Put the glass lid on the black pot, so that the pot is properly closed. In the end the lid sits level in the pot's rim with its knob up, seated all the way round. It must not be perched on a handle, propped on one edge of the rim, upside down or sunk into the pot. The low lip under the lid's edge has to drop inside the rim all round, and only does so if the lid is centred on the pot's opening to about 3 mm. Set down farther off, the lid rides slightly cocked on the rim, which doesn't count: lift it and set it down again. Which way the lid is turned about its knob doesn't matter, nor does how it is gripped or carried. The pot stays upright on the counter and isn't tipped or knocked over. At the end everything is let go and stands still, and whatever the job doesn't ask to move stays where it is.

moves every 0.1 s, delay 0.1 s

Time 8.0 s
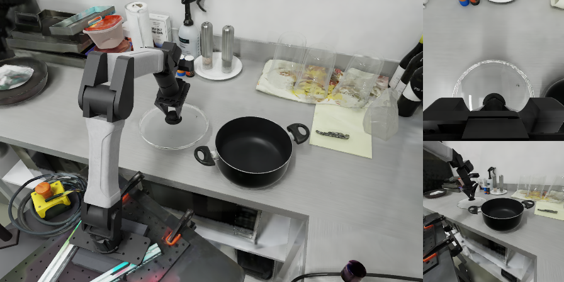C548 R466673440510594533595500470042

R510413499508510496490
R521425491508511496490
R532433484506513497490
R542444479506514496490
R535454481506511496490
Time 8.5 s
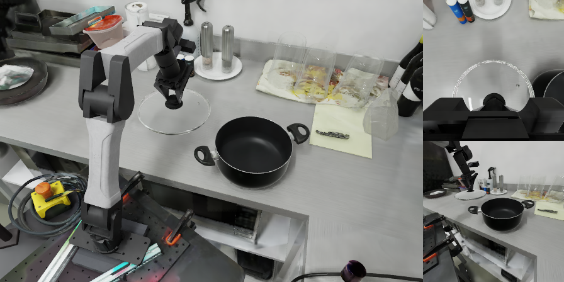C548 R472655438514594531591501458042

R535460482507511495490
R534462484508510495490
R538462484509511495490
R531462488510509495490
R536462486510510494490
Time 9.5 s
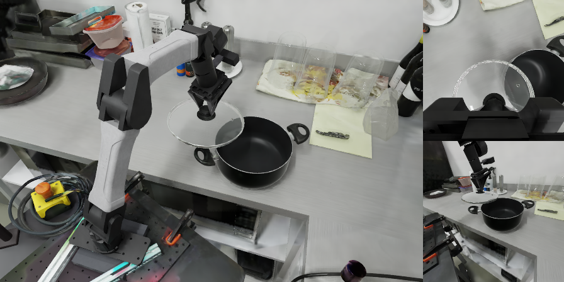C548 R498654423521595523576499435042

R543467488509510493490
R536469492509508493490
R539476490507508493490
R540481490506507494490
R545483490506507494490
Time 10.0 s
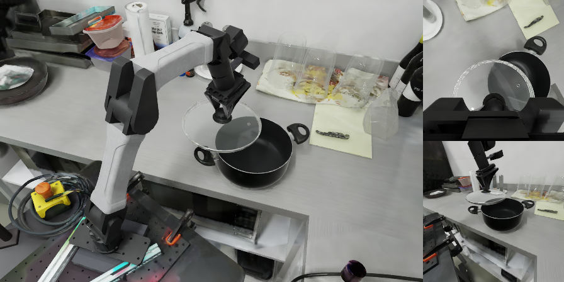C548 R509652417525594523568499427042

R537481493506505494490
R536481492506504494490
R531480493506502493490
R530480495506501493490
R528481497506501493490
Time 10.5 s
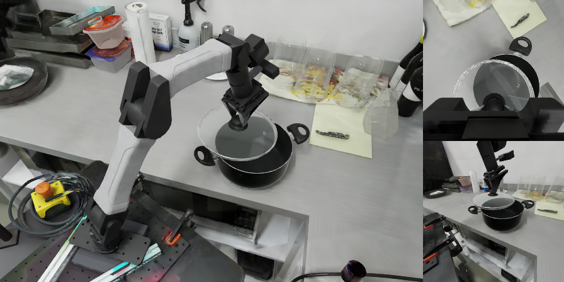C548 R521654411527594520562499421042

R527480499506500493490
R522478501506500493490
R519477502506499493490
R516477503506498493490
R516478502506498493490
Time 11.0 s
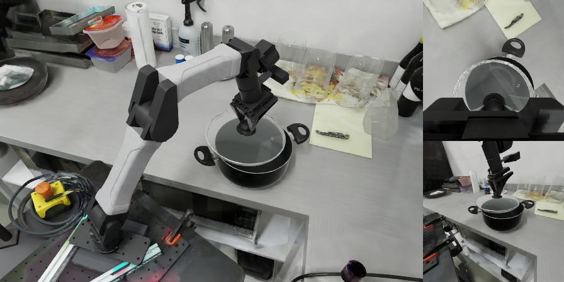C548 R527656409528594519560499420042

R518479501506498493490
R519479501506499493490
R519479502506499493490
R517478504506499493490
R514476506507498493490
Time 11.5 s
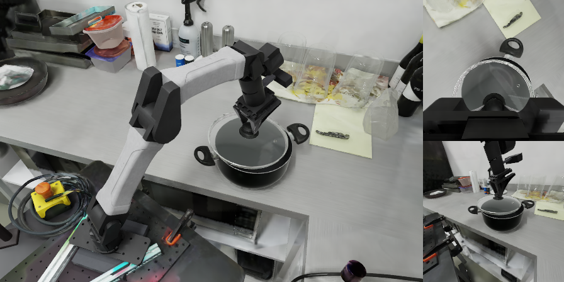C548 R529658407527594519560499420042

R512474507507498493490
R511474506507498493490
R512474506506499492490
R512474505506499492490
R511476505506499493490
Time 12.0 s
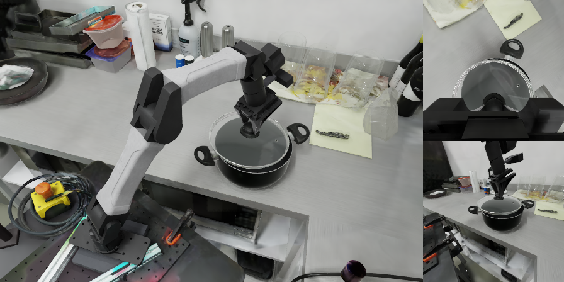C548 R530656408528594521561499421042

R509480503505500494490
R505484502504500495490
R502487502502500496490
R500488502502500497490
R499489501
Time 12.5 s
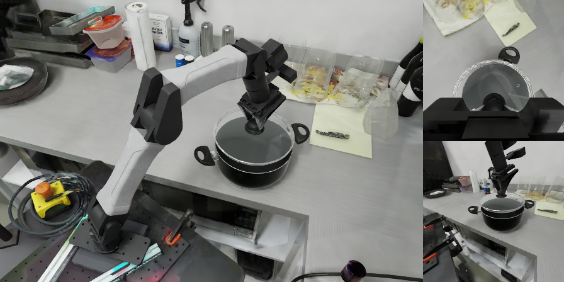C548 R532654409531592524561500421042

R499492501
R499496501
hold
R500504500
R500505500
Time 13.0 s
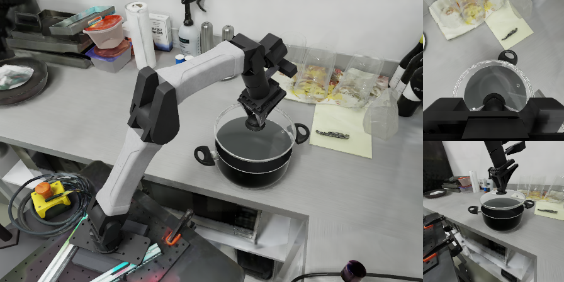C548 R532650409534591525561500421042

R500505500
R500507498499500502490
R500510497
R500513496498500503490
R500516495497499504490
R500514495497499504490
R500517493496499504490
R500520492496500505490
R499520493496500505490
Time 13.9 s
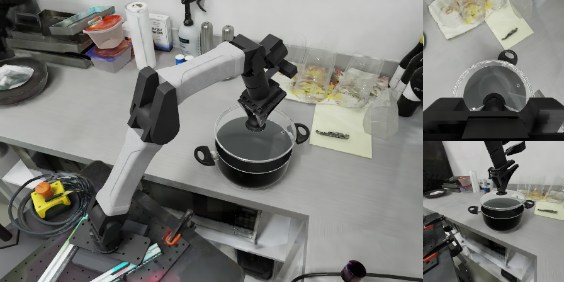C548 R533651408534591525561499421042

R499520493496500505490
R499520494496500505490
R498520494496500505490
R498520494496500505490
R498520494496500505490
R498519495497500505490
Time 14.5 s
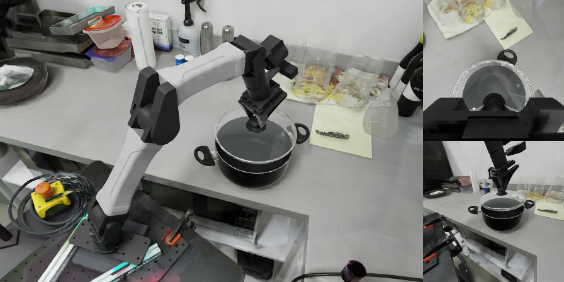C548 R533651408533591525561499421042

R498516497497500504490
R498512498498499503490
R498505500
R498500501
R499497501
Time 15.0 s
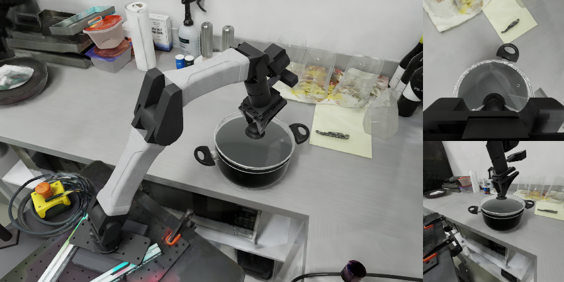C548 R533657406530593522561499421042

R499497501
R499500501
R499503500499500501490
R499506500
R500509501499500502490
R500512501498500502490
R500514500498500503490
R500513500498500503490
R500511500
R500509500498500502490
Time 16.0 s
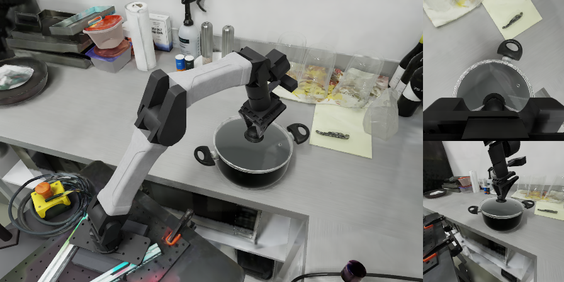C548 R532661406527594520562499421042

R499510500
R500510500
R500512500498500502490
R499515500498500503490
R499515500498500503490
R499515500498500503490
R499515500498500503490
R499515500498500503490
R499515500498500503490
R499514500498500503490
R498513499498500503490
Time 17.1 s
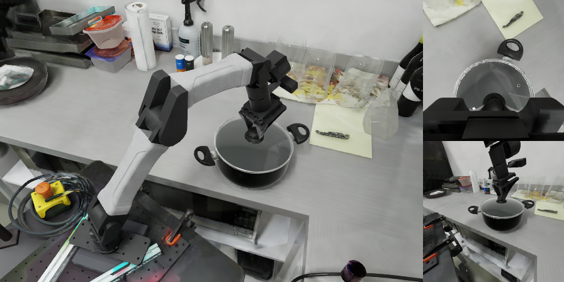C548 R533662407526594520562499421041

R497510499498500503490
R497510498498500503490
R497503499500500500490
R497496499503500496490
R497495499504501495490
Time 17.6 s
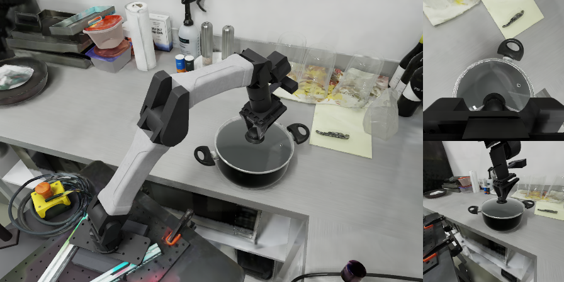C548 R533662407527594520561499421041

R498494499504500495490
R498493499502500497534
R497491499501500498534
R497484498501500499533
R496476498501500499513
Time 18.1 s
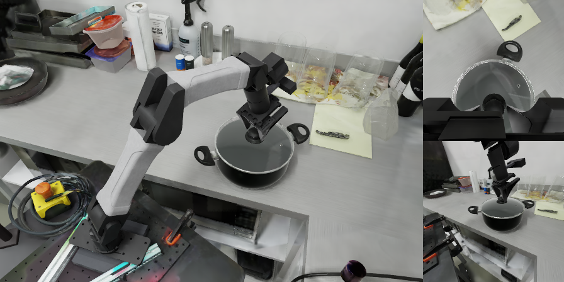C548 R533663407530593523561499421069

R493461496
R490448493
R483442487
R475444481
R471453477
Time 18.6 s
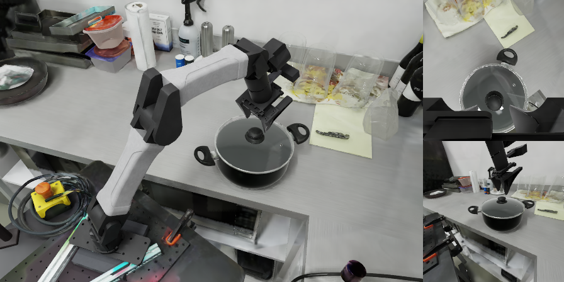C548 R533652407532592525561500421074

R471454478
R479457483
R485462488502500497500
R489468491502500496500
R491472492502500496500
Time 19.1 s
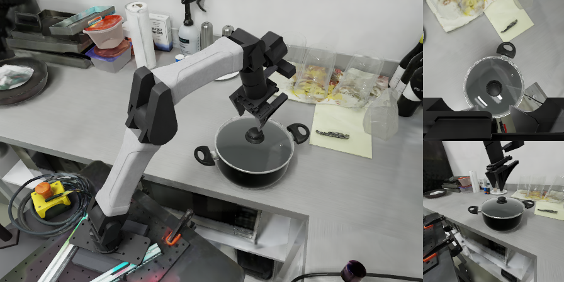C548 R528647403528593522561500421074

R491472493502500496500
R491472493502500496500
R492474493502500497500
R494481494
R497492497
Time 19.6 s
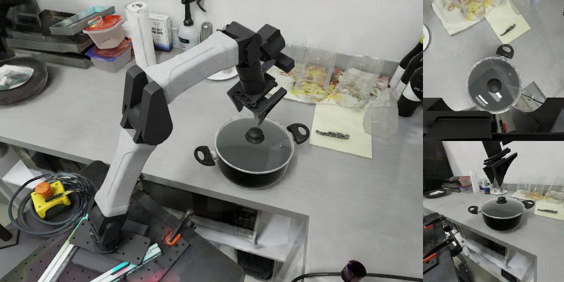C548 R526641402531592524561500421074

hold
R501504500
R501503501
R502503501
R502503501
R502503501
R502503501
R502503501
R502503501
R502503501
R502502501
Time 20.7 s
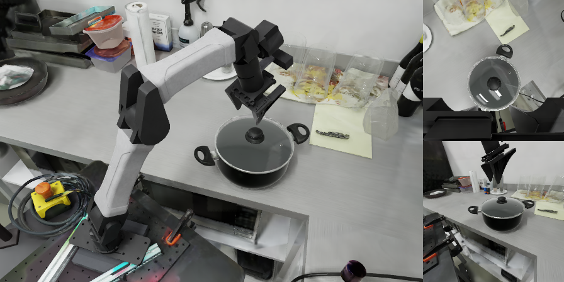C548 R525639401531592524561500421074

R501501501
hold
hold
hold
hold
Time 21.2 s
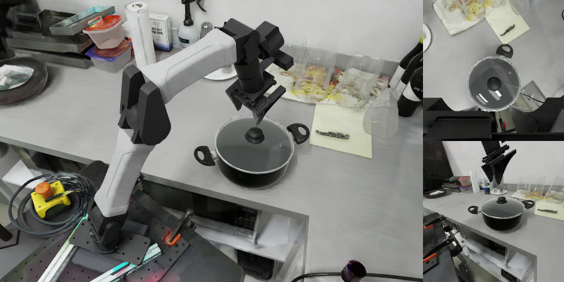C548 R526640401530592524561500421074

hold
hold
hold
hold
hold
